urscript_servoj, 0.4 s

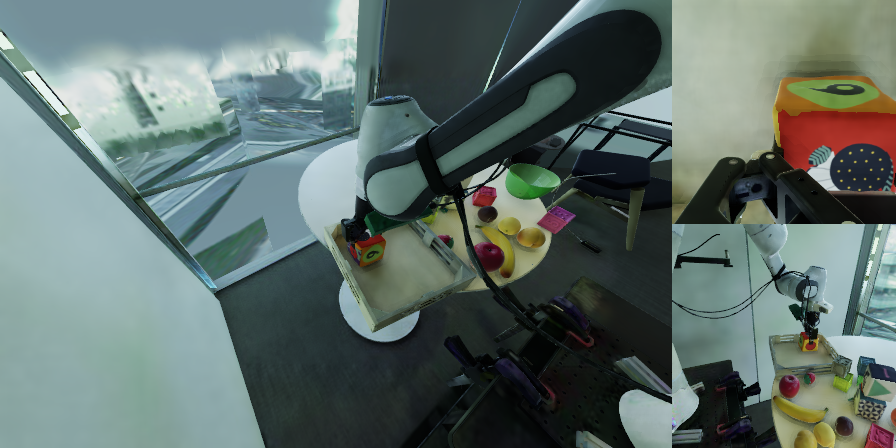R joints 16 27 1 -115 3 142 30, 582 183 62, -1 2 -100, 16 99 2, 67. Camera 311 446 516, 59 -37 -72, -54 -84 -1
servoj([0.2745, 0.4788, 0.0254, -2.0053, 0.0596, 2.4721, 0.5213])
rq_move(61)

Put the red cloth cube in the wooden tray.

servoj([0.2857, 0.4876, 0.0142, -1.9935, 0.0348, 2.4659, 0.5504])
rq_move(176)
